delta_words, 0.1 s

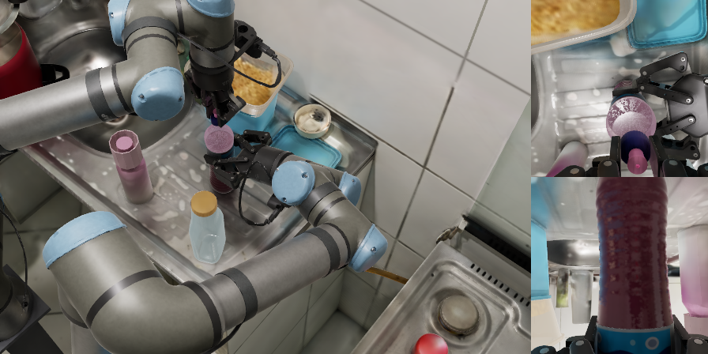R -100 1121 791, -81 29 51, -53 0 -85, 57. L -93 1005 787, 0 100 0, 74 0 -67, 26. Camera 1355, 0 84 54, 100 0 0

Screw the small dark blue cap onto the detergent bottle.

R right 0 tipaway 0 close 40 L down 4 tipaway 0 close 26
